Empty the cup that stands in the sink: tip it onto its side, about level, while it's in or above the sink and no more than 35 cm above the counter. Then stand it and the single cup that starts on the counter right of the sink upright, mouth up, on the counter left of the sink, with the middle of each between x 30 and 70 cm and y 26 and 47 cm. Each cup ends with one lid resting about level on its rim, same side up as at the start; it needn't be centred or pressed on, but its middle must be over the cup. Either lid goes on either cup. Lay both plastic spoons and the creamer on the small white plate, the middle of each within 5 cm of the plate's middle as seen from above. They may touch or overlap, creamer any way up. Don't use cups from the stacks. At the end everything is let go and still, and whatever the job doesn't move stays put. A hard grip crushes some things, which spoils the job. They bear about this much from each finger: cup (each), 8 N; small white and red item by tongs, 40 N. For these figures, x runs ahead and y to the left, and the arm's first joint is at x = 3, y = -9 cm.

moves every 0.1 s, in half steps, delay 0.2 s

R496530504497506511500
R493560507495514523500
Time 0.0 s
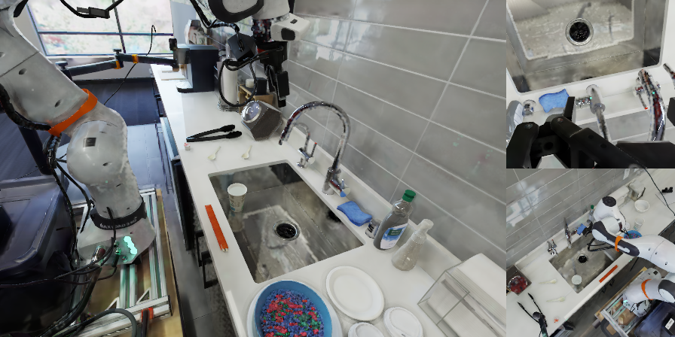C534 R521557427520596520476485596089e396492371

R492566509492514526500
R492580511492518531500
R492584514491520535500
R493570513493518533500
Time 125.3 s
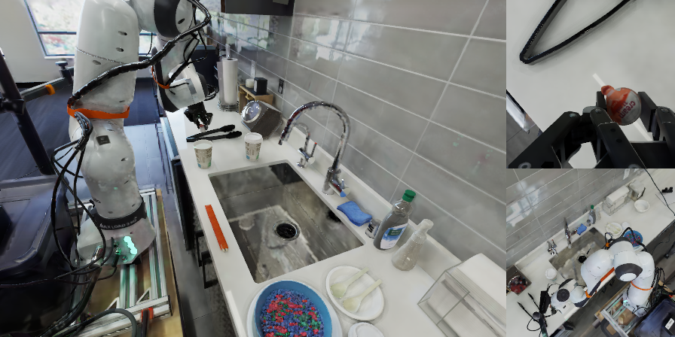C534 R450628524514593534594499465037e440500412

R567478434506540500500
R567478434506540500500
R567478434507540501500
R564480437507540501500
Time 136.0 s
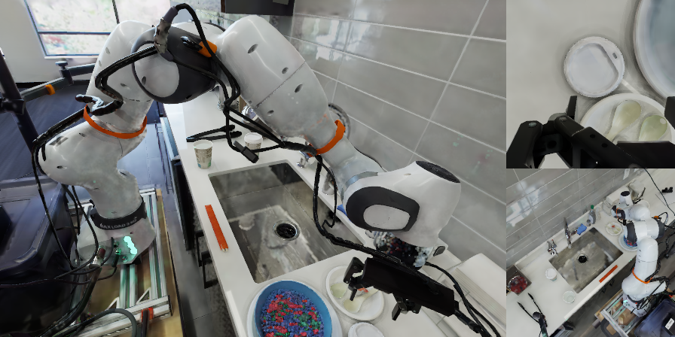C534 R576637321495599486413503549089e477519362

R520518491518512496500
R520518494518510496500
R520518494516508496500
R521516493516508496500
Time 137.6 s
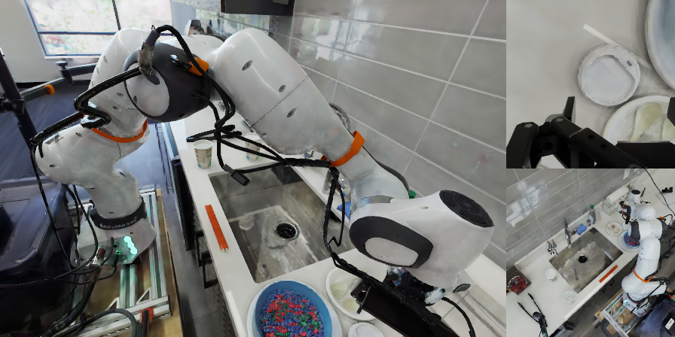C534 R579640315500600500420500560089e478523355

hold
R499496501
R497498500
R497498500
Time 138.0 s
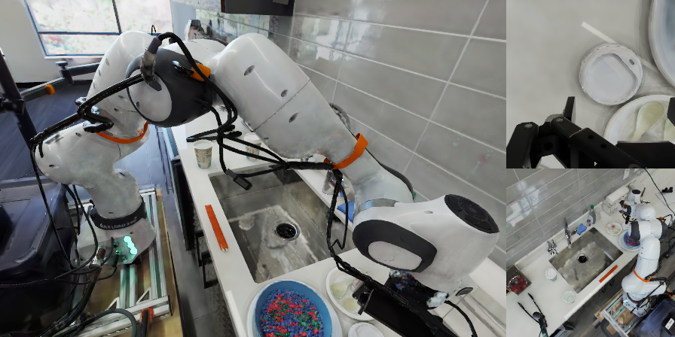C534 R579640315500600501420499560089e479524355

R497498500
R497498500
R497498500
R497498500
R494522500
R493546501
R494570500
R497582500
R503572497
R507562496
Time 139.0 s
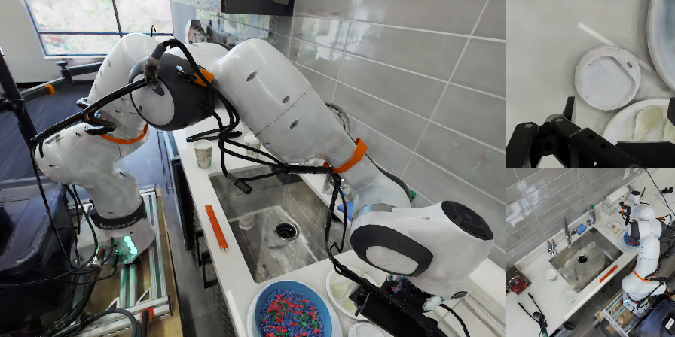C534 R578646316498600501420497560089e480526354

R508548494497500494500
R511540494497500494500
R511530494497500494500
R511526494497500494500
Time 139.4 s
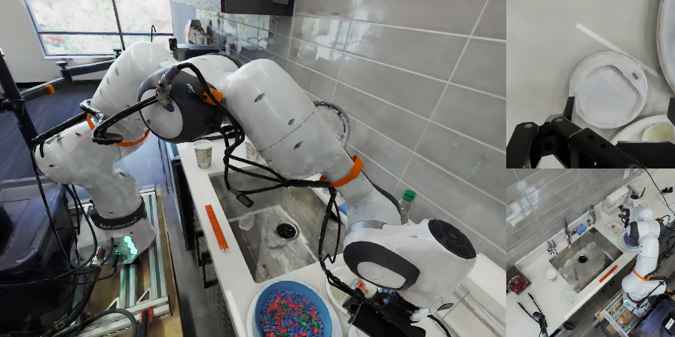C534 R577655316497600502420497560089e482530353

R511524494497500494500
R513526493497500494500
R513522493497500494500
R513524493497500494500
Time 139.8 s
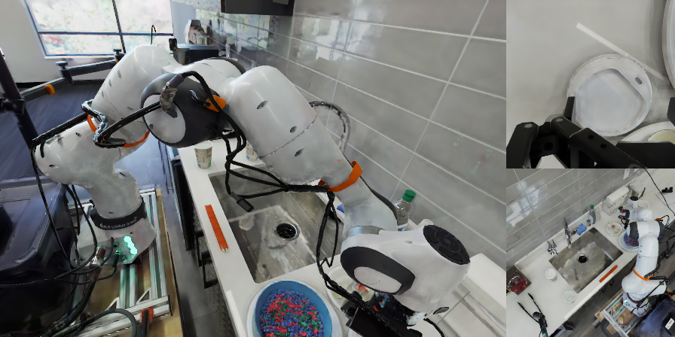C534 R577657316497600502420497560089e483531353

R514524494497500494500
R514520494497500494500
R514516494
R514512494
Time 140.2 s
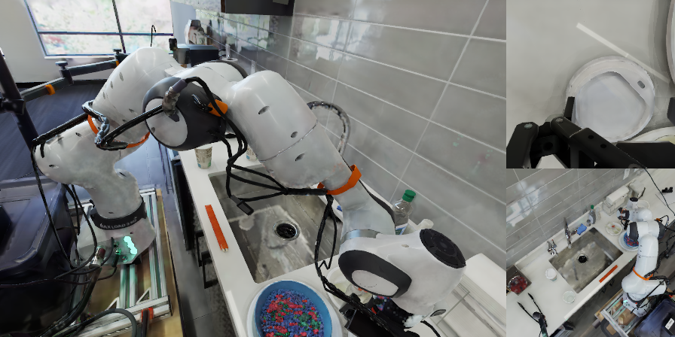C534 R577660316498600501420497560089e483532353

R511512494
R511512494
R510512496
R506510497
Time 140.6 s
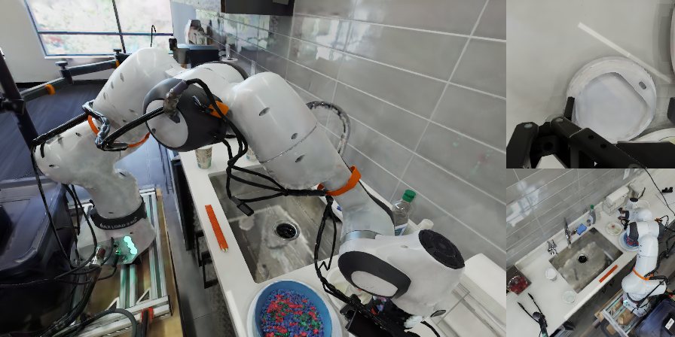C534 R578660316499600501420499560089e484533353

R506504497
R504496499
R501494499
R500496500
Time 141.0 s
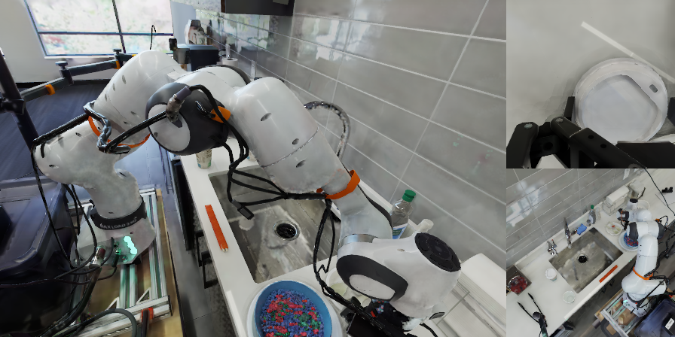C534 R579662316500600500420500560089e484534353

hold
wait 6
R497498500499500501472
R497498500499500501472
R496498499499500501475
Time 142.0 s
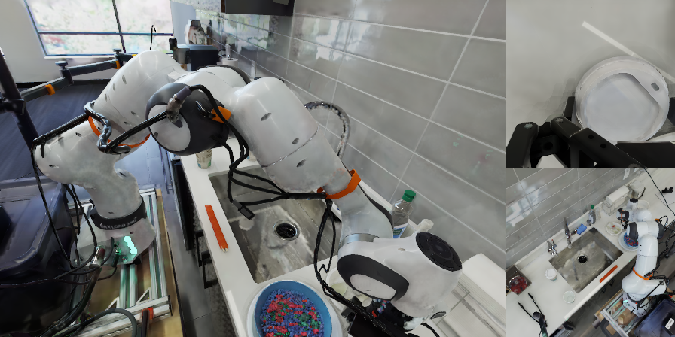C534 R579661316500600500420500560085e484534353

R493504501500500503480
R492504500500500503480
R493502501500500503480
R494502500
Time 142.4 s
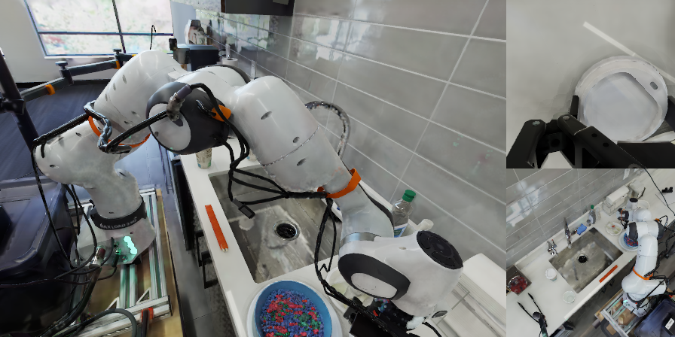C534 R579661316500600500420500560081e484534353

R494500500
R494500500
R496500501
R496500501
R497500500
R497500500
hold
R499484496
R500468494
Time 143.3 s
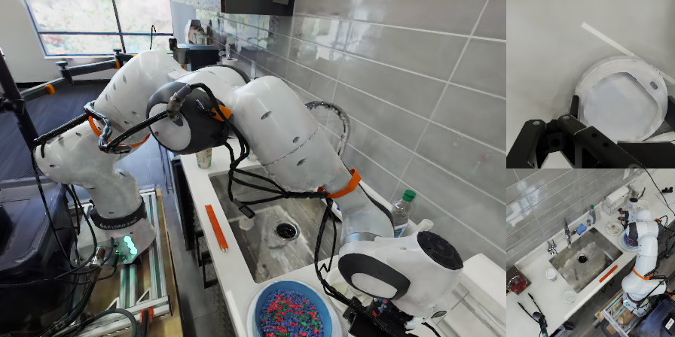C534 R579661316500600500420500560081e484534353

R503444489
R508420486
R514402483
R515394481
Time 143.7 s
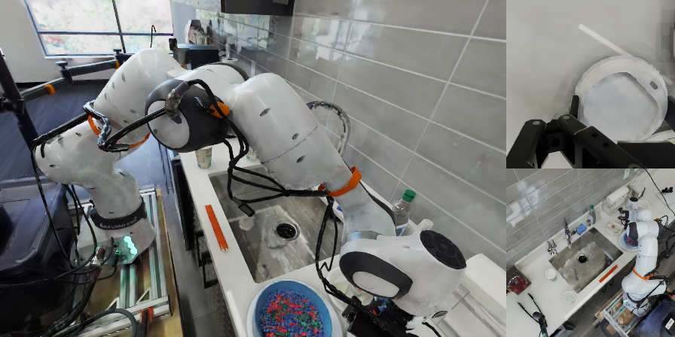C534 R578658315498600500420498560081e483532353

R513420484
R510448490
R507474493
R506488494
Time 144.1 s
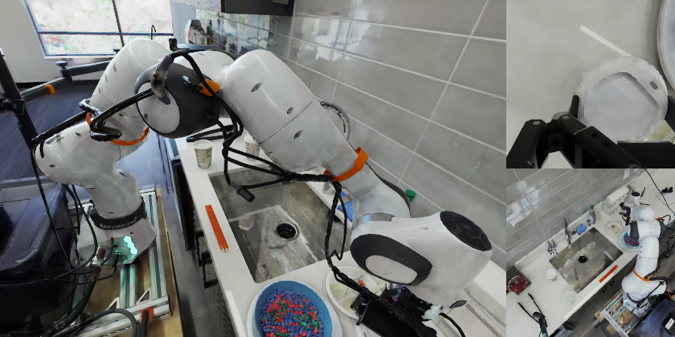C534 R579646313498600500420498561081e481528354

R506492494
R508492494
R508492494
R508492497
R508492497
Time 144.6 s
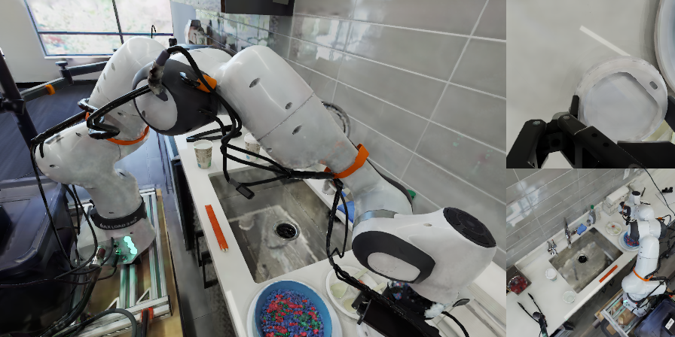C534 R578645313498600500421498561080e480527354

R508494500
R507496501
R504500501
hold
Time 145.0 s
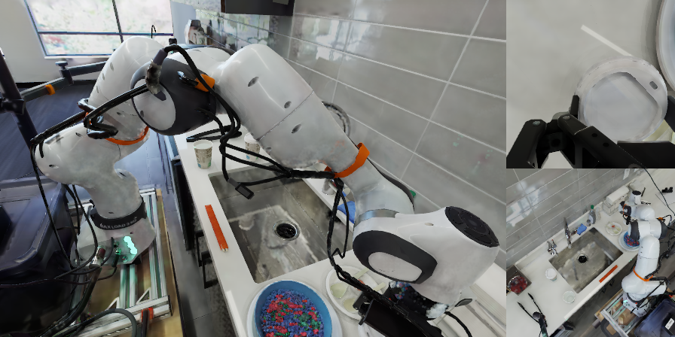C534 R579644313499600500420499560080e480527354

hold
hold
hold
hold
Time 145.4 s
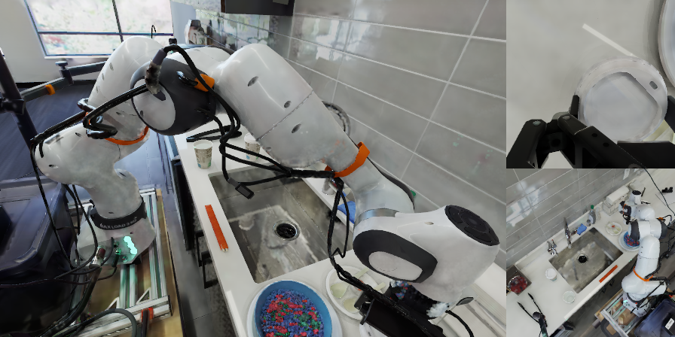C534 R579644313499600500420499560080e480526354

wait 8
R485494524500492500490
R469488548500482500490
R454482567500476500490
R442472580500472500490
R435466584500470500490
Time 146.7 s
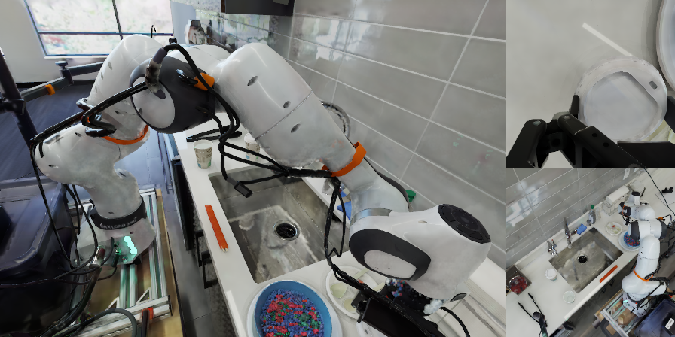C534 R578645317500600500416500555080e478524355

R430464583499470501490
R429464581499470501490
R426466581499470501490
R429468579499470501490
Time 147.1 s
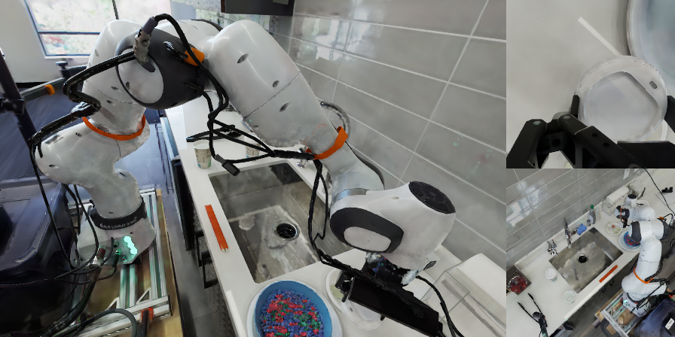C534 R571642329500600501409499541080e473516359

R427468577497470500490
R430468577499470499490
R430468574499472499490
R430468574499472499490
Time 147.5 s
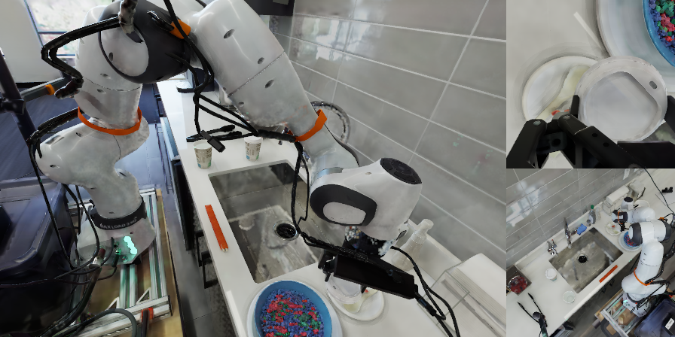C534 R563639341499600501403499526080e467509363

R430468574497470500490
R434468573497472500490
R436468574499470499490
R436468574499470499490
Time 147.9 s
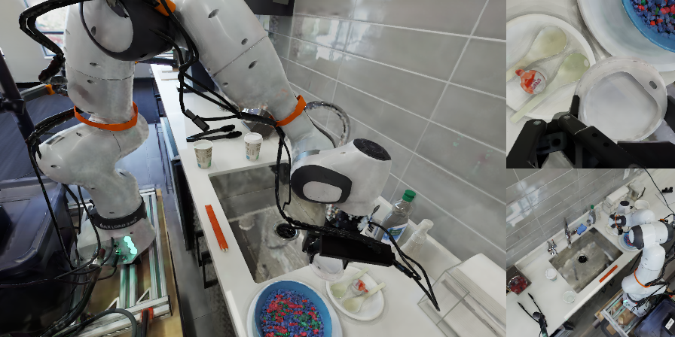C534 R555636353499600500401499511080e460502368

R437468570499472499490
R436468571499472499490
R437468573499472499490
R440470573501472499490
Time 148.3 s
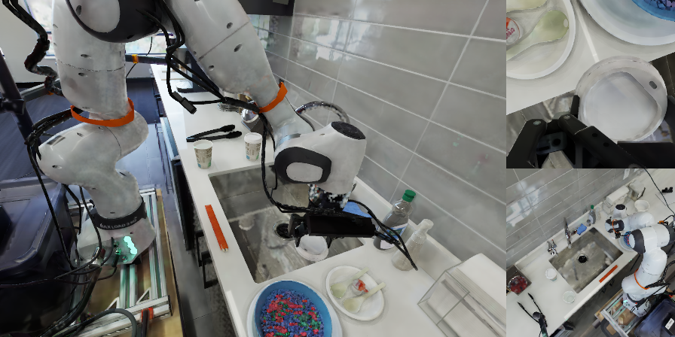C534 R547633365499600500400499495080e452498373

R440468576501472499490
R439468577501472499490
R442468577503474497490
R442468580504474499490
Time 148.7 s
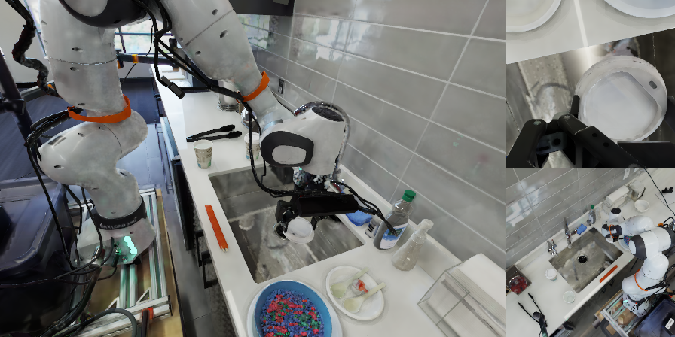C534 R539630376499600498402498478080e445494377

R440468581504474499490
R443468578504476499490
R442468580504474499490
R439468580504474499490
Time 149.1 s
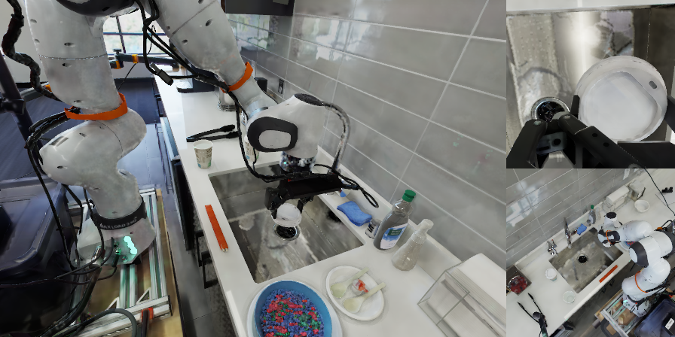C534 R531627388499600498407499463080e437492382

R440468579506474500490
R439468580504474501490
R437468581504472501490
R437470579504472501490
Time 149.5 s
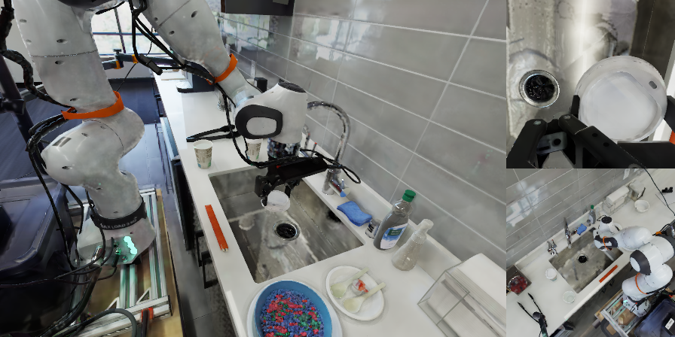C534 R524625399501600498414499449080e429490385

R436470580504470504490
R433470580504468504490
R434470579504470504490
R434472581504468504490
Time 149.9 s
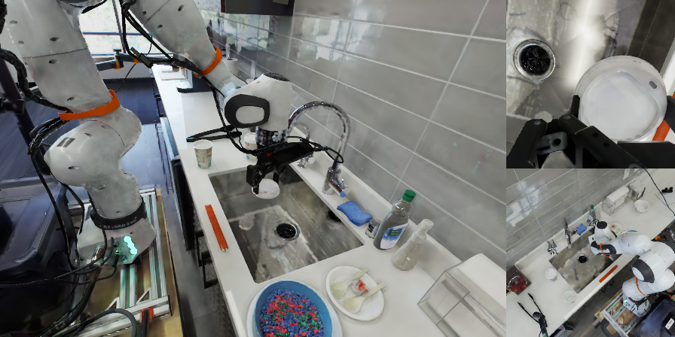C534 R516622411501600498424499435080e422489387

R434472581504468504490
R436474577504468504490
R436474577504468504490
R434476579504466504490
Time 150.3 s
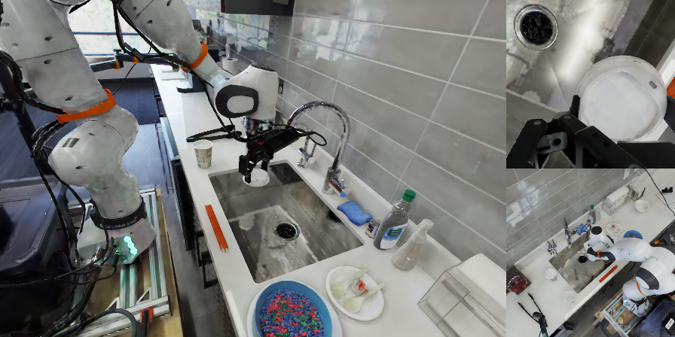C534 R508620422502600497438499422080e415489388

R440476573506468506490
R437478576506466506490
R436478577506464506490
R443480567504470507490
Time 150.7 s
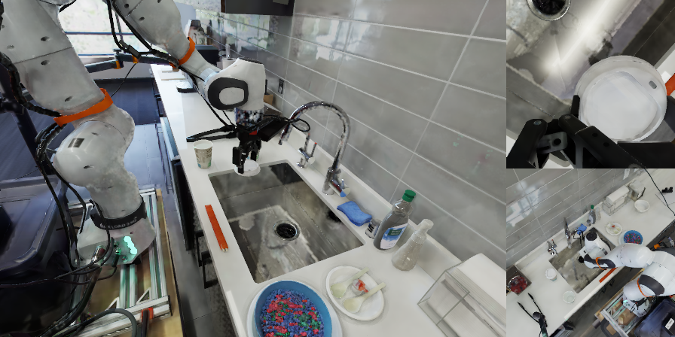C534 R501619433502600498454499411079e411489388

R440482570504468507490
R437482573504464507490
R446482564504470507490
R443482570504466507490
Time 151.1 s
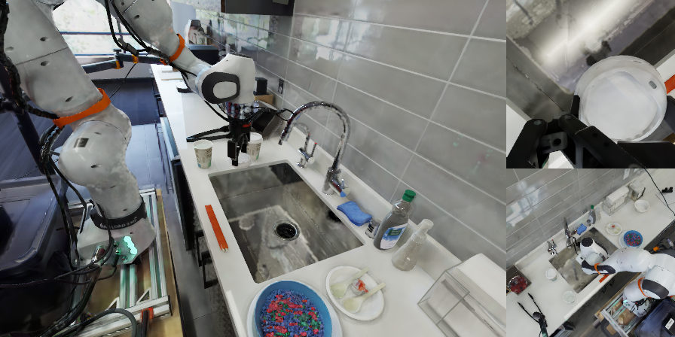C534 R494618442503600498471499404079e408490387

R440482576504462507490
R450482563504470507490
R446482570504466507490
R443484576503462508490
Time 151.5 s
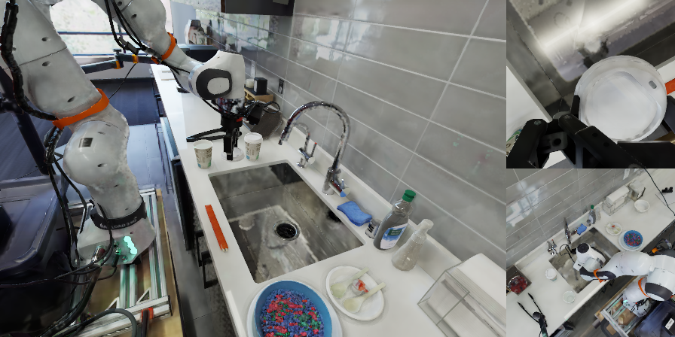C534 R486617451504600498491498400079e407490387

R454484561504472510490
R450488568504468510490
R447492571503464511490
R457494561503470511490
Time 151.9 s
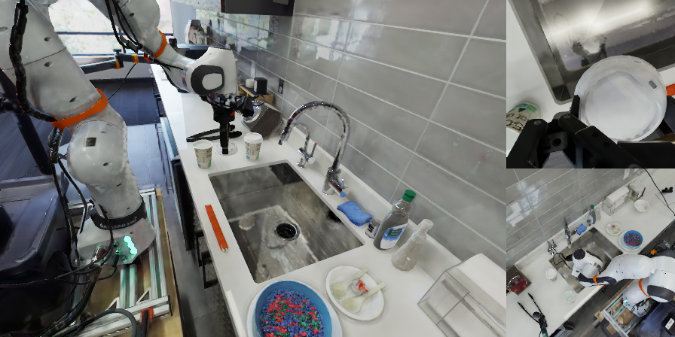C534 R480616458505600498509498400079e406490387

R454496564502470513490
R458498560500470511490
R460498558500472511490
R469498548502480510490
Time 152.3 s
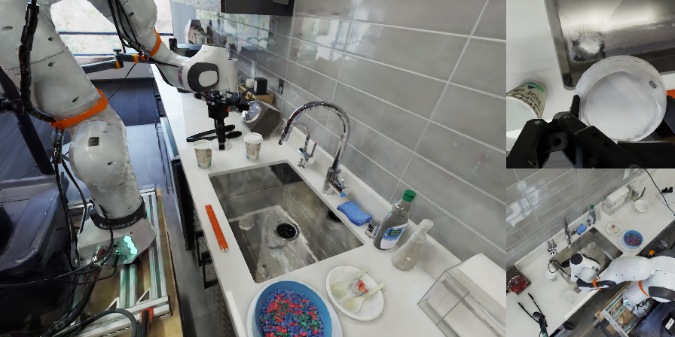C534 R474616465504600499526498403079e407490387

R474498544500482508490
R478498540500484508490
R479498538500484508490
R482498536500484508490
